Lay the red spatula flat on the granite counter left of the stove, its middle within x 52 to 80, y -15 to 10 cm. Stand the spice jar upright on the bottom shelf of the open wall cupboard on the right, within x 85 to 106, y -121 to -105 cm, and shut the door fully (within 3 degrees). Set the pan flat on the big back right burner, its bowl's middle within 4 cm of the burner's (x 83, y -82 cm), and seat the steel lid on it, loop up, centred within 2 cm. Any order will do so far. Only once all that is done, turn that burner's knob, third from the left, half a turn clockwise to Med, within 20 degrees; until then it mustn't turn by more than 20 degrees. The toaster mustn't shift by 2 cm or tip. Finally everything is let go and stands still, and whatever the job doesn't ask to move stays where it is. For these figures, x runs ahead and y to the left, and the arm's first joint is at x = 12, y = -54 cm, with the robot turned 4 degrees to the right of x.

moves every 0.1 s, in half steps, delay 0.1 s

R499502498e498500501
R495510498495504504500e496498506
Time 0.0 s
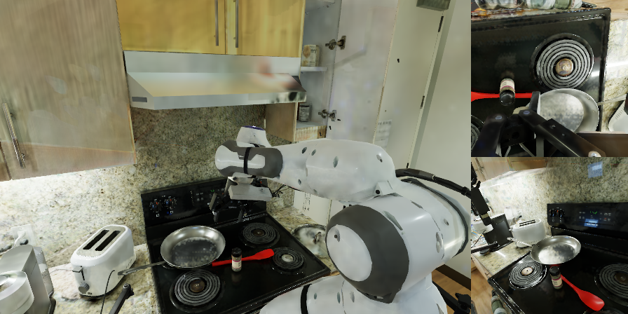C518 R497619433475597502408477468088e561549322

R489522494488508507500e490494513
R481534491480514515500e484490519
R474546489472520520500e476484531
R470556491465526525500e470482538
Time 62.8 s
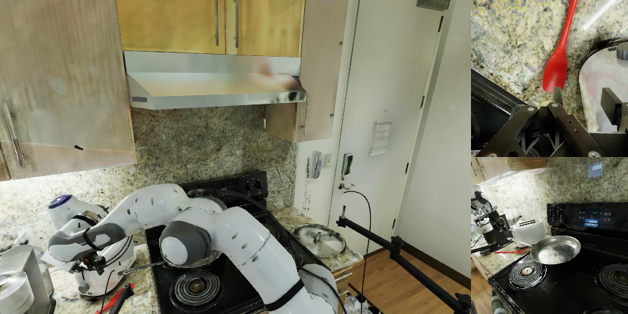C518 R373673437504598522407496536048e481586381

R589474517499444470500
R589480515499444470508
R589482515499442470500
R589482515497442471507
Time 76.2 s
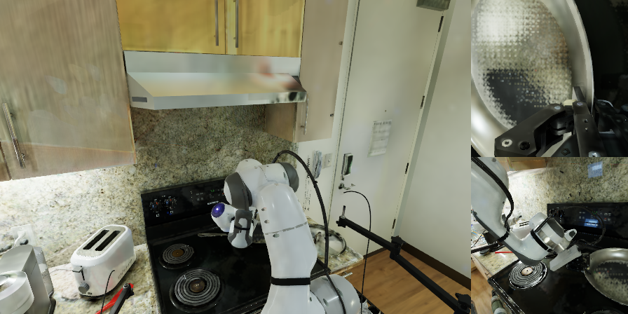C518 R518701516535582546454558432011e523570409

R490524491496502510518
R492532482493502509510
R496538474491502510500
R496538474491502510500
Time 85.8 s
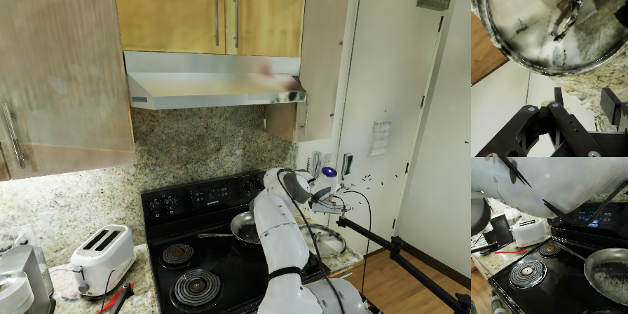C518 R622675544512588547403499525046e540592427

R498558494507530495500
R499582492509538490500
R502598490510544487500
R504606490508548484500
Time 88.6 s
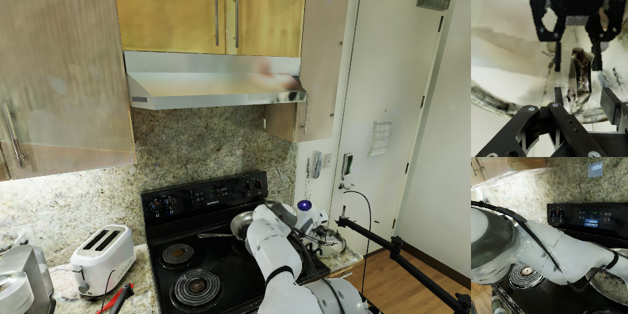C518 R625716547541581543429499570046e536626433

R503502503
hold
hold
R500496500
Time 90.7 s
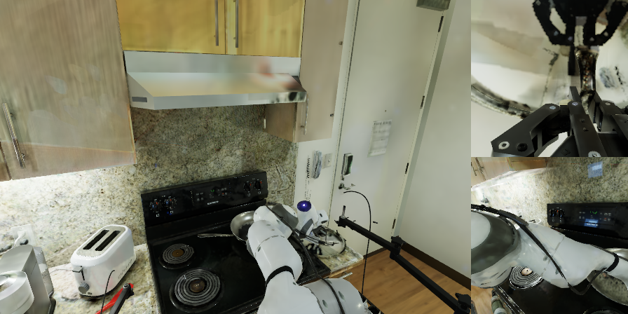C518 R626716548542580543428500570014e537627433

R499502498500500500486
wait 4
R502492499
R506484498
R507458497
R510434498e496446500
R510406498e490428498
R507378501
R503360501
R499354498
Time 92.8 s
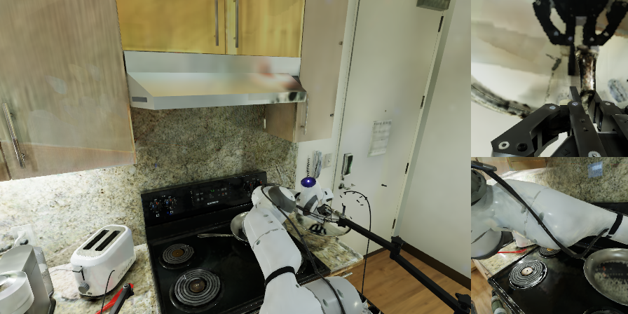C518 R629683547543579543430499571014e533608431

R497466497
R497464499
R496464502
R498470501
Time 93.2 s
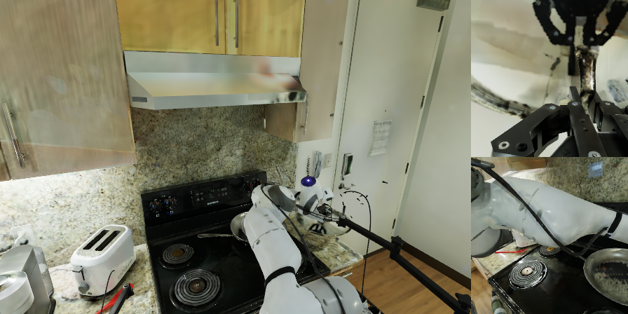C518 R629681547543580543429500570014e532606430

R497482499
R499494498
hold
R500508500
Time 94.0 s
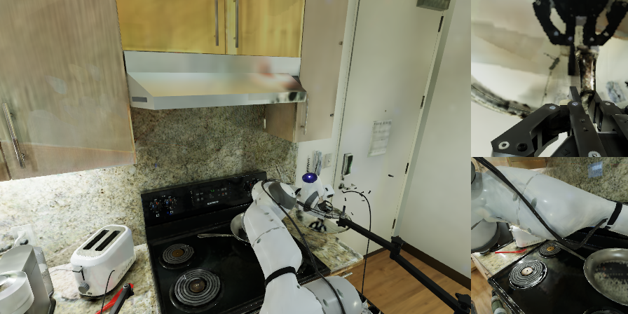C518 R628678546541580543428500570014e532603430

R504504505
R504502505
R504502505
R504502505
R504500505
R505498507
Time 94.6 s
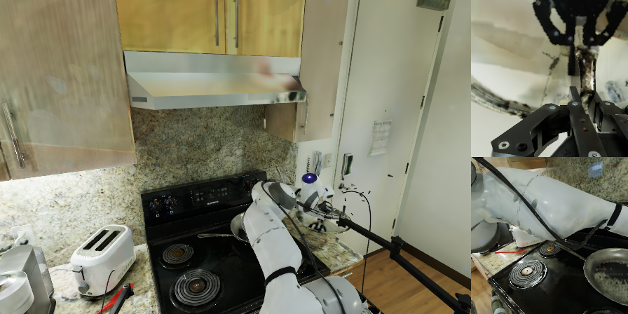C518 R628679546541581543428500570014e532604430

R503496507
R503496507
R505496507
R504498505
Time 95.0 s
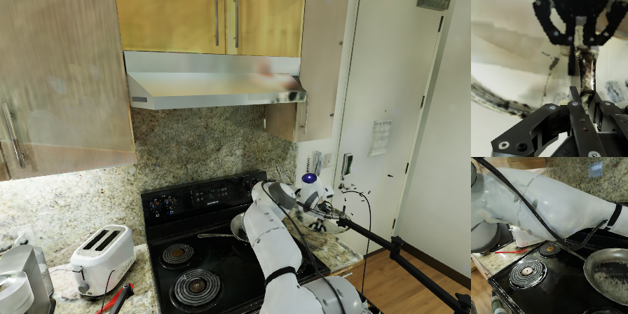C518 R628679547541580543428500569014e532604430

R503500503
hold
hold
hold
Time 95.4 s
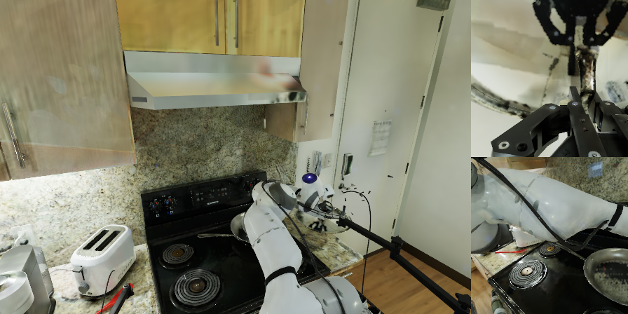C518 R629679547542580543428500569014e532604430

hold
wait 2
R482498499500492500490
R463500500500484500490
R433500500500470500490
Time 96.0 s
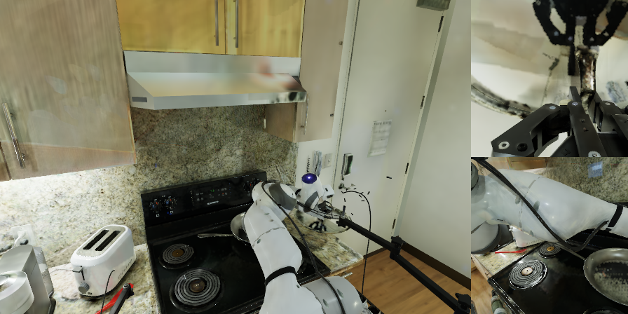C518 R629679547542580543428500569014e532604430

R406500498499458503490
R388498492498452505490
R379494485499450507490
R377490479499448507490
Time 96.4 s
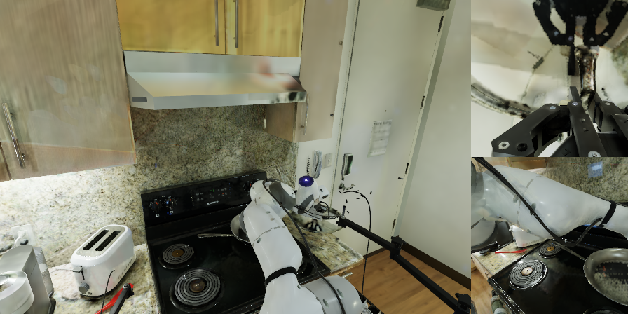C518 R618680551535579551416502554014e531600429

R375490476499448507490
R375492474498448505490
R373494475498448505490
R373494475498448505490
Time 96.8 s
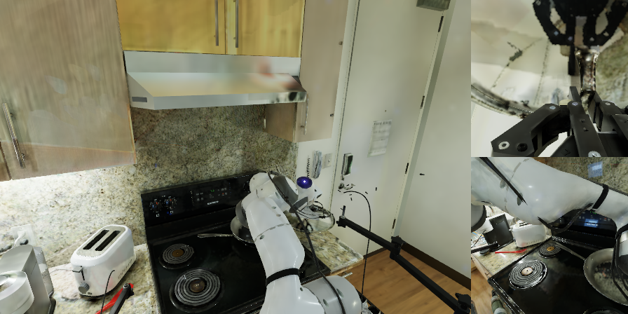C518 R603680551522579557406502533014e530592425

R371494475498448505490
R373494475498446505490
R371494475499446507490
R368496474499446507490
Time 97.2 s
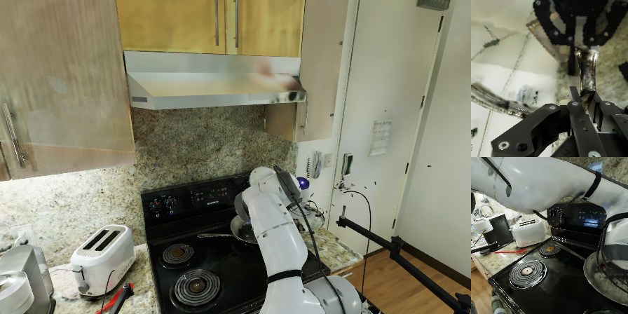C518 R590680552511580560401504514014e529587423

R366496475498444510490
R366494475498444510490
R366494475499444509490
R368494474499446509490
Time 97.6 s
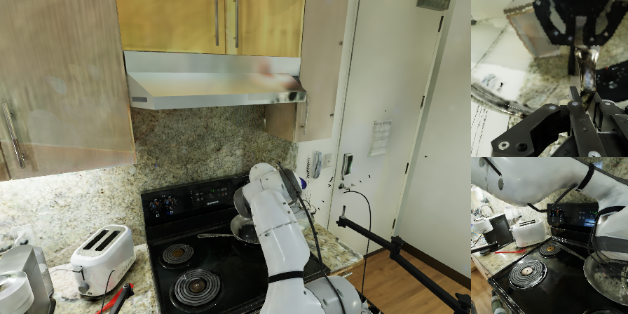C518 R574681552496580559401504487014e529583420

R370494474499448509490
R372496468499454509490
R377496464499460509490
R381500458499470509490
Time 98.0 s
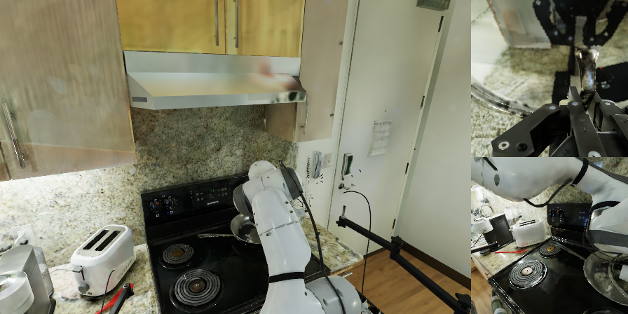C518 R560681552484581557405504468014e529581419

R384502455499476509490
R388504449499482509490
R397502449499486509490
R419498451500490506490
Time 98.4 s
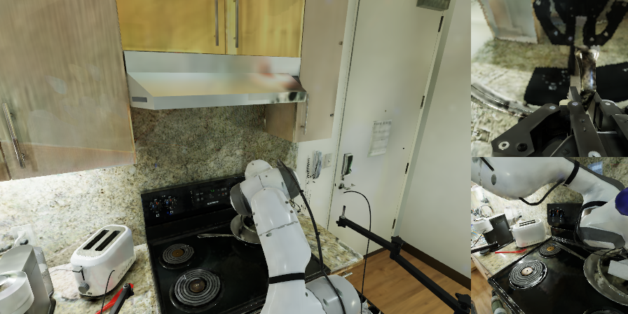C518 R548683549479581555408502462014e526579417

R432502457500492506490
R442504459500494504490
R447506461500494504490
R455502464500494504490
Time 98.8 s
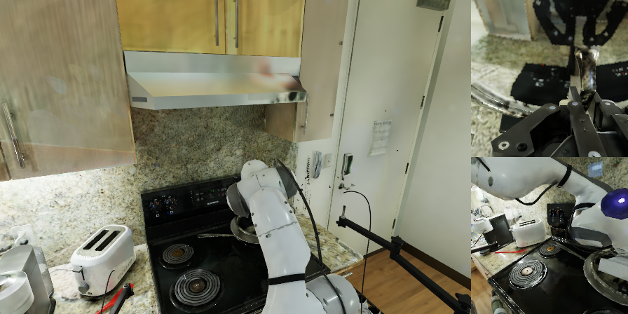C518 R542684548478581555408502461014e524579416

R459504469500494506490
R464508471502494506490
R468510474502494506490
R470514475502494504490
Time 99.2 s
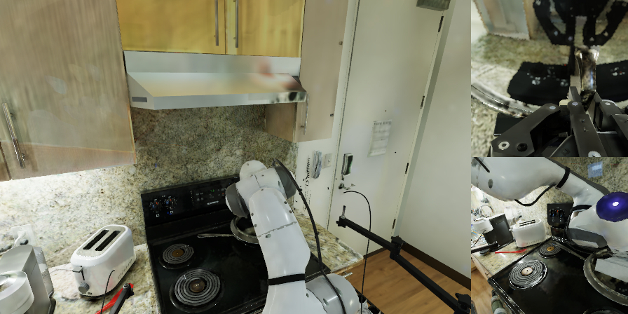C518 R540686547478581555408501461014e524579416

R471516477502494504490
R475516480502494504490
R475514482502494504490
R477512481500494504490
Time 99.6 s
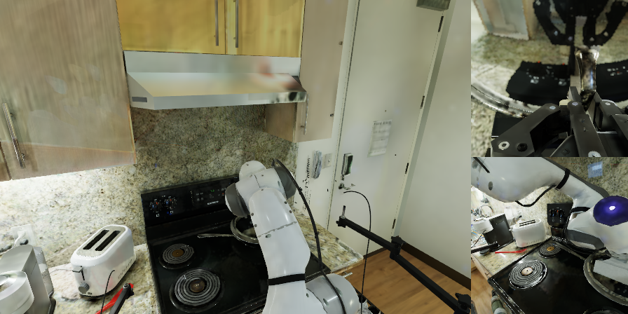C518 R539687546478580555408501461014e523579416

R477512481499494503490
R477512481499494503490
R477510481499494503490
R477510481499494503490
R480508482
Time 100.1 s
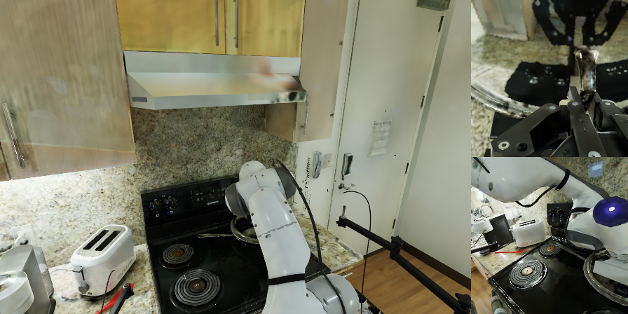C518 R539688546477580555408501460014e523579416

R484502487
R492496492
R496492495
R498492494
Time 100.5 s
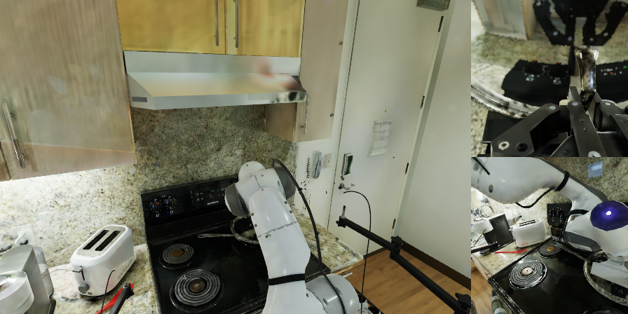C518 R537689544476580554409501459014e523579416

R498494494
R497494497
R497494497
R497494499
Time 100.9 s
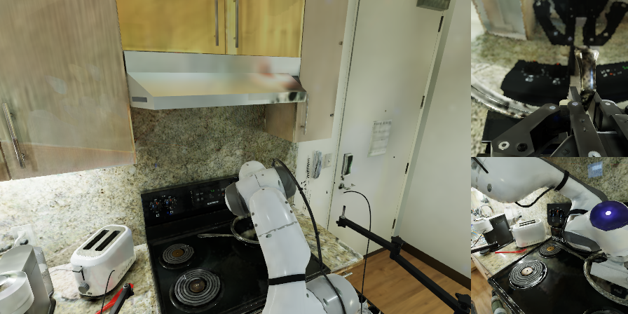C518 R537689544476580554409501459014e523578416

hold
hold
hold
hold
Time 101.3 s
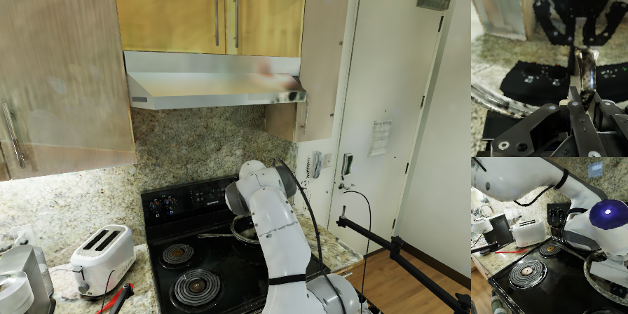C518 R537688544475580555409500459014e523578415

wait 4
R501504502
R503508503
R503508503500500500524
R503508503500500500524
R503506503500500500523
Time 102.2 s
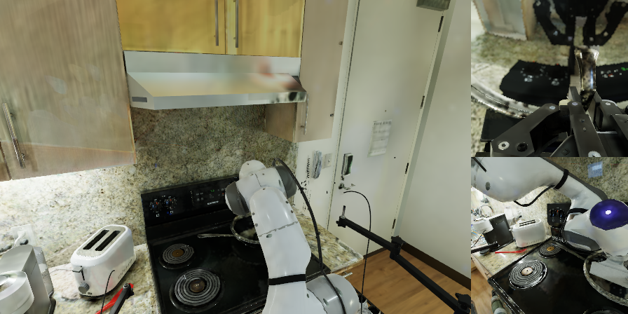C518 R536688543475580554409500458019e524578415

R503510503500500500515
R504518500499500498507
R506520498
R506520498
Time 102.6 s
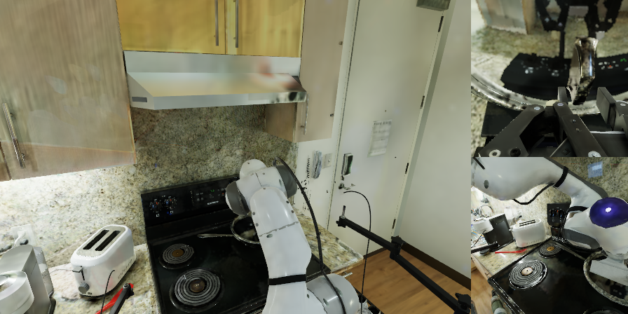C518 R536687544475580555409500458038e524577415

R504520500
R504516500
R501510502
R500502504
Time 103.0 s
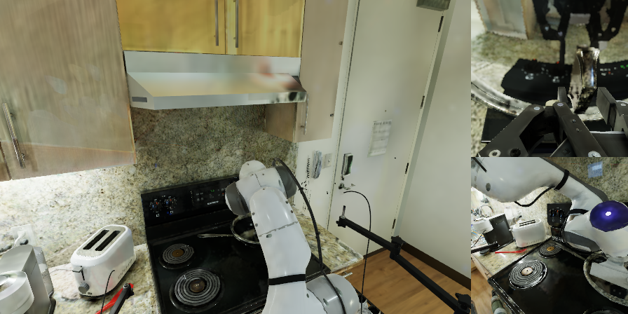C518 R537689543475580554409500458038e523578415

R499496507
R501482502
R504468494
R508446484
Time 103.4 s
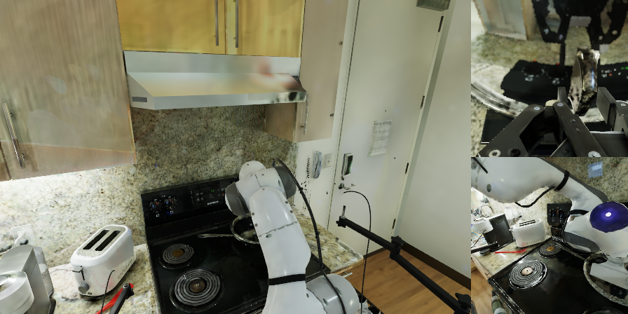C518 R537689543475580554409500458038e524578415

R513424473503500501500
R508408477511500506500
R502402480517500510500
R495404493528500515500
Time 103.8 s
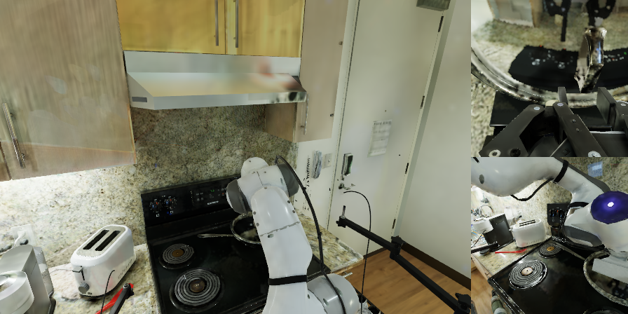C518 R539681545475577558409501459038e525575413

R493408505534500519500
R491416519538500519500
R488422529538498519500
R484428539538496519500
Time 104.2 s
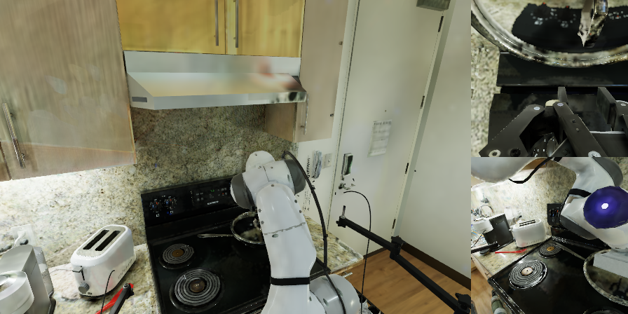C518 R538668549469564571408501460038e528570410

R482430551538496519500
R479434560540498518500
R479438565540498518500
R480446571537498517500
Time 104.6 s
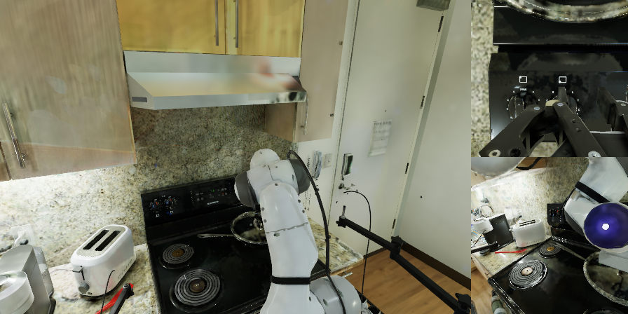C518 R536656557463541583409500459038e531570411

R480456573537498515500
R486476555524500510500
R490494534513500505500
R492504518
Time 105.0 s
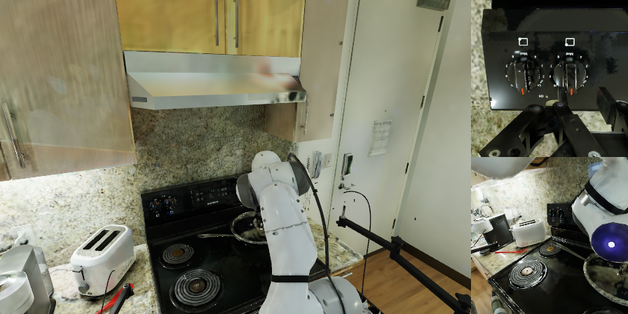C518 R534650565461526588409500459038e532572414

R491504510
R493504505
R494504502
R496504502
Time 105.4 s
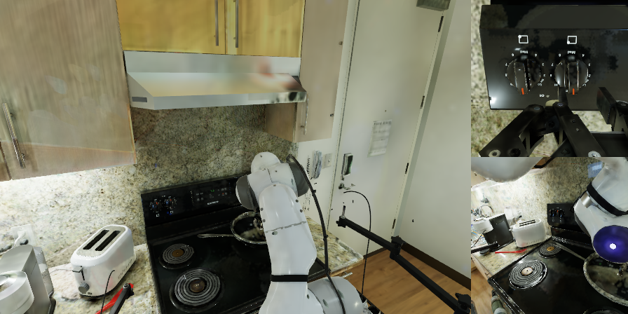C518 R534650566461525588409500459038e532574415

R496504502
hold
hold
hold
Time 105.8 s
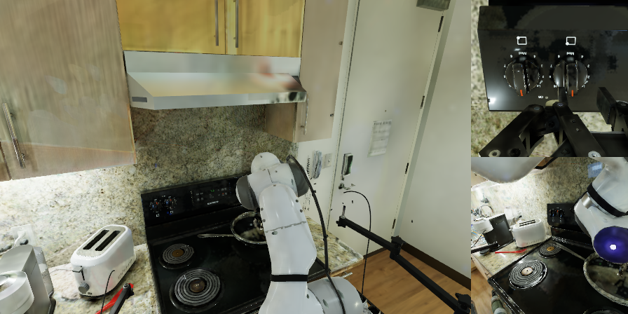C518 R533651567460525588409500459038e532574415

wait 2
R497502508
R493504516
R487508531
R483512544
R483514553
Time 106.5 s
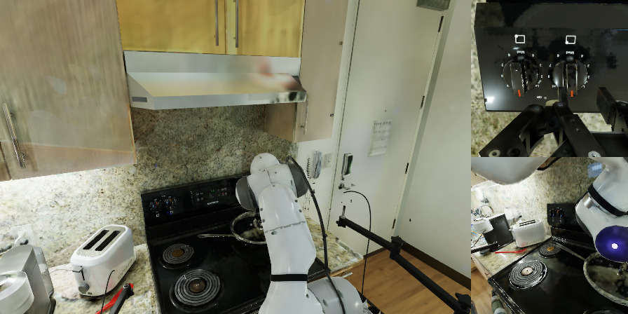C518 R532650569459524588409501458038e531577417

R483516559
R487516553
R490516545494504502500
R495514535494504502500
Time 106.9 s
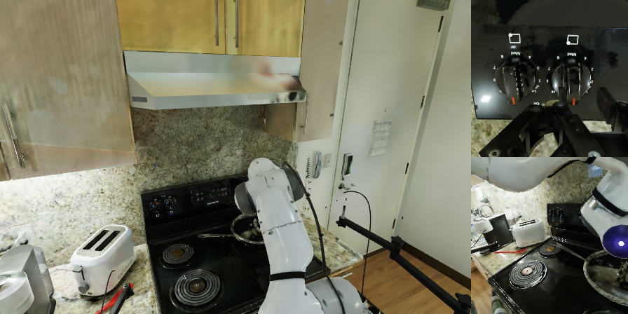C518 R529652575458523588410501457038e531582420

R496510528494504500500
R498506522496504500500
R499504518496504500500
R501504513494504500462
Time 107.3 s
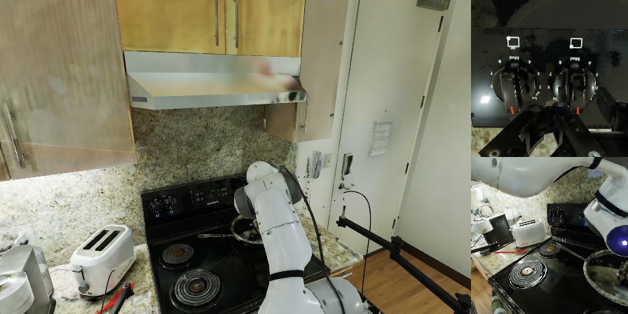C518 R528653579458523588410501457038e530586422

R501504508494504500462
R502504506494504500465
R502502504494504500474
R501502502494504500483
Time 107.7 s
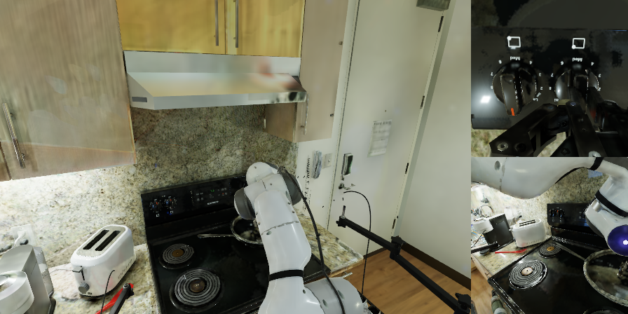C518 R528653580459523588410501457015e530587423

R500502500494504500484
R500502500494504500484
R500502500496504500484
hold
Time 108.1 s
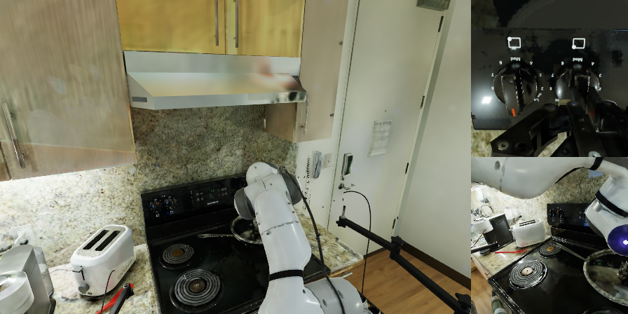C518 R528653580459523588410500457015e530587423

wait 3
R500502500488506513490
R500502500483510527490
R500502500468518559490
R500502500456526583490
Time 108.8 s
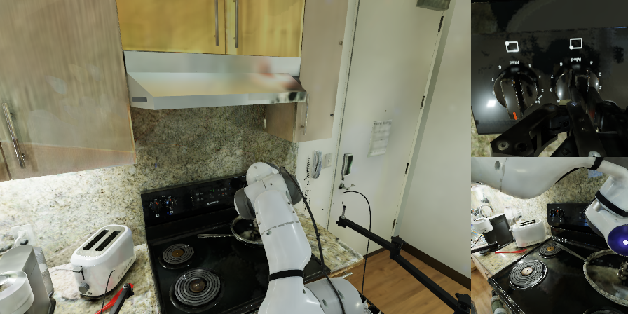C518 R528653580459523588409487461015e531587423

R500502500446530605490
R500502500440534618490
R500502500439536625490
R500502500436536628490
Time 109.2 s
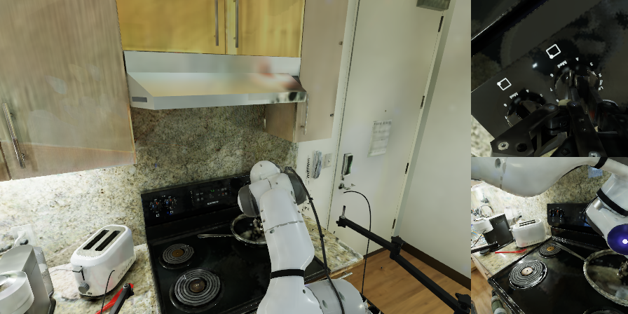C518 R528653580459523588429431485015e535586423

R500502500437536630490
R500502500435536631490
R500502500435536631490
R500502500435536631490
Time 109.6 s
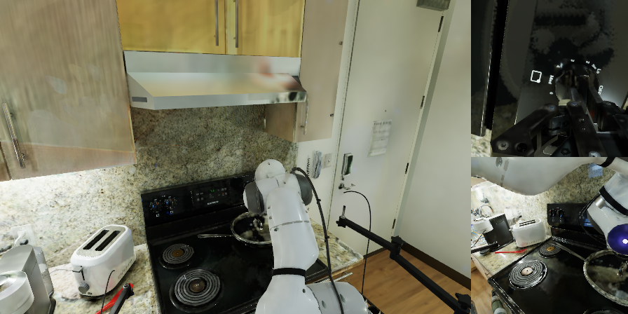C518 R528653580460523588488403520015e539585424

R500502500436536633490
R500502500436536633490
R500502500439536629490
R500502500439536625490
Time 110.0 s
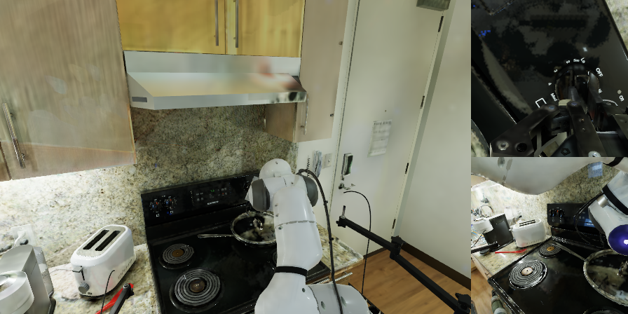C518 R528653580459523588546422542015e543585424

R500502500443532614490
R500502500448528604490
R500502500458522582490
R500502500467518566490
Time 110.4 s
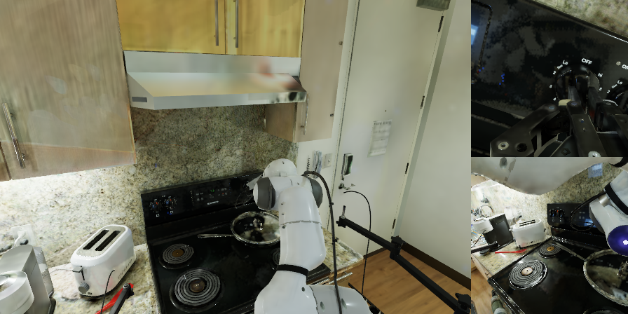C518 R528653580460523588585473546015e547585424

R500502500476512542490
R500502500483508527490
R500502500488504513522
R500502500492504508522
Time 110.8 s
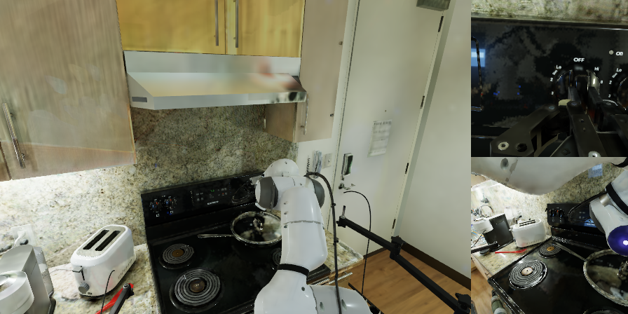C518 R528653580460524588591497542016e548586424

R500502500495502504522
R495506498494502502514
R492508497494500502506
R490508496
